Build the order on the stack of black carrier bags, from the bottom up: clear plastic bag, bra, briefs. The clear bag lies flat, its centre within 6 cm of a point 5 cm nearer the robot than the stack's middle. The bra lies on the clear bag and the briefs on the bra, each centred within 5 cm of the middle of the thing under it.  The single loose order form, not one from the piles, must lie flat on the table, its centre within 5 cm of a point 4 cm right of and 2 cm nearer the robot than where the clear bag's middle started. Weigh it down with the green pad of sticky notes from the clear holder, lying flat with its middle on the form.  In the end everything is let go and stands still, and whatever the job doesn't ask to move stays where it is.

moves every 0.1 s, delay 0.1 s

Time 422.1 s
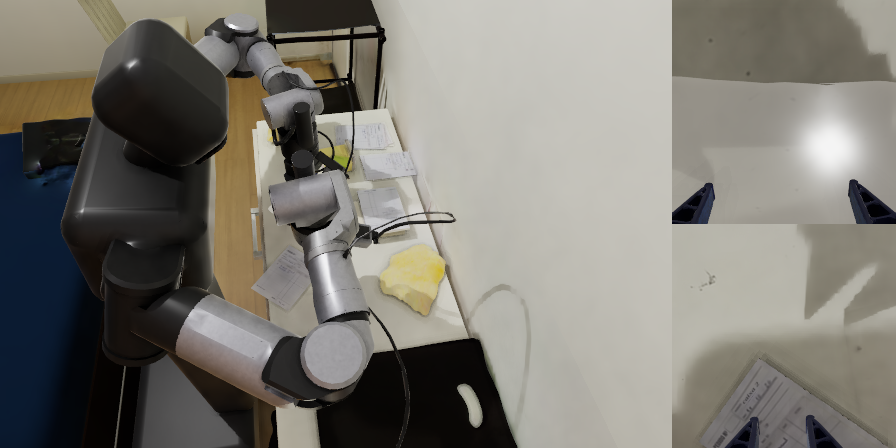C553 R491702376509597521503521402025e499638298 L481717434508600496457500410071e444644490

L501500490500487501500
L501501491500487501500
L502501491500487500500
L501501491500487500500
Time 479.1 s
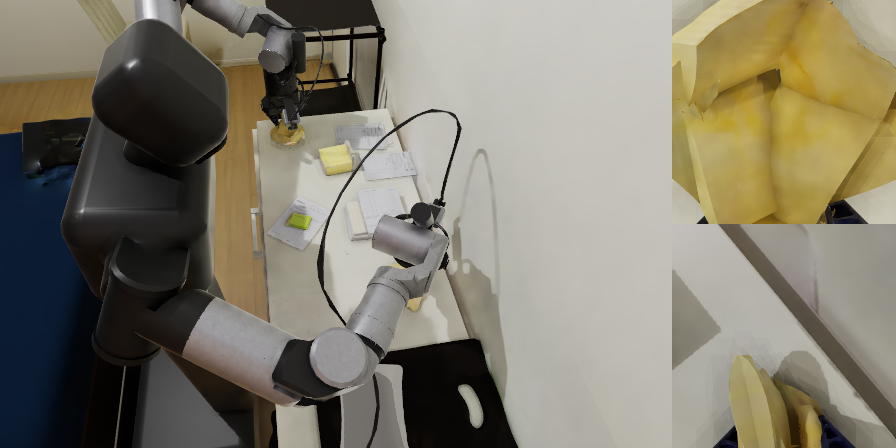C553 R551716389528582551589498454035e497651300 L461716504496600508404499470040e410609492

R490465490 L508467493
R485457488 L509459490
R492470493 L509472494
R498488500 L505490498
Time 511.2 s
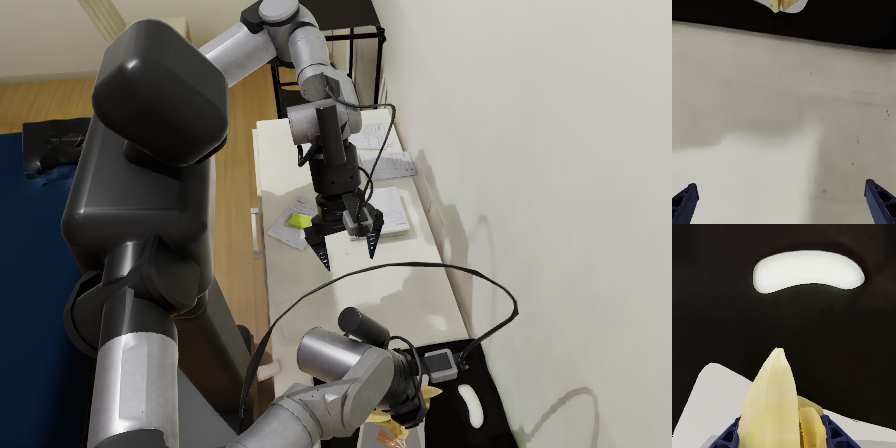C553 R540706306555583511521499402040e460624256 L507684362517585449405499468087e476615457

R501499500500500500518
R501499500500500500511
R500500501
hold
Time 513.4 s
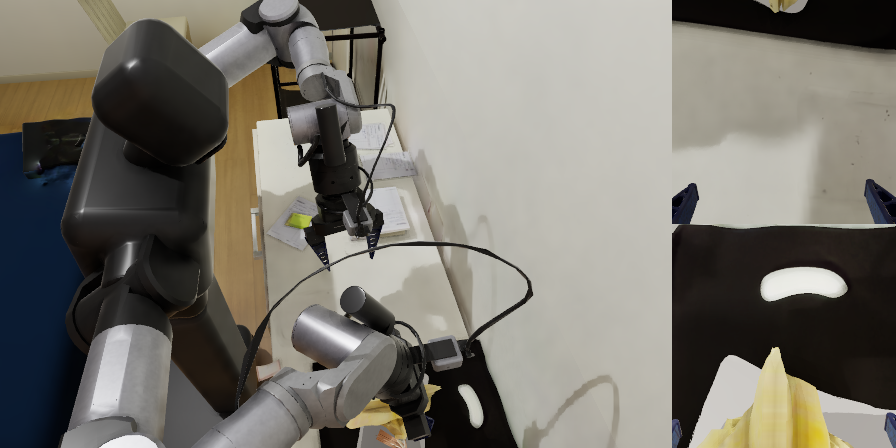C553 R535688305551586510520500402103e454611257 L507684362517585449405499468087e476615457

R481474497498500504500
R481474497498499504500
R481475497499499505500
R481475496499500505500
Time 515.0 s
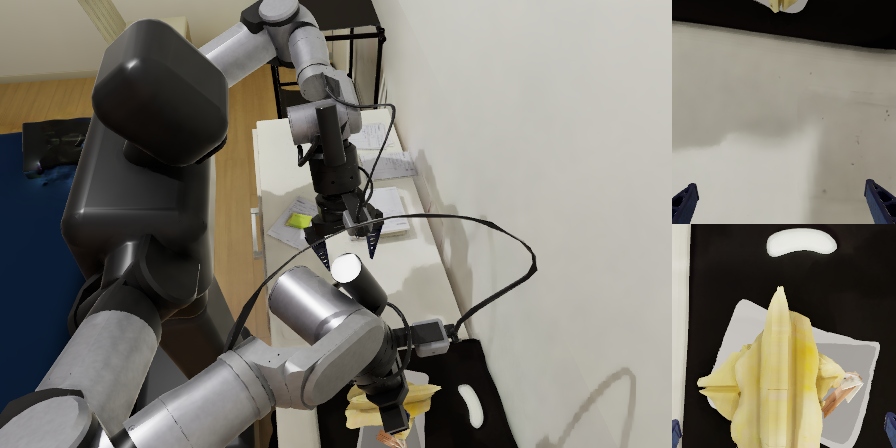C553 R525675304543590508521499402103e447600260 L507684362517585449405499468087e476615457

hold
hold
hold
hold
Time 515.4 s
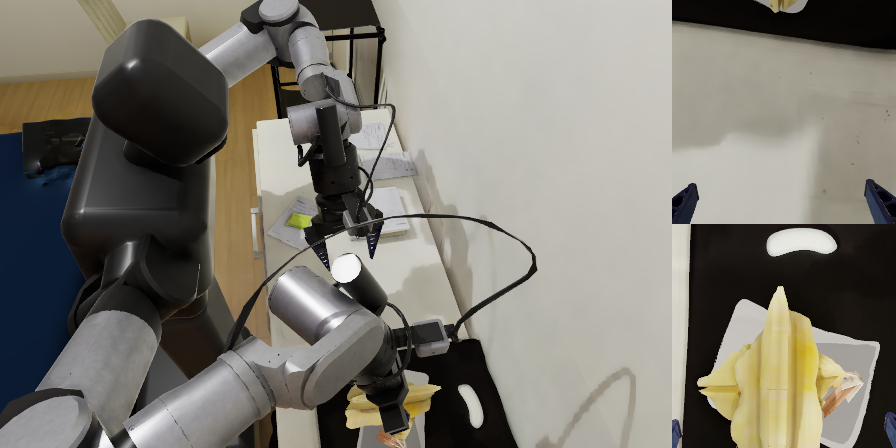C553 R525675304543590508521499402103e447600260 L507684362517585449405499468087e476615457

done
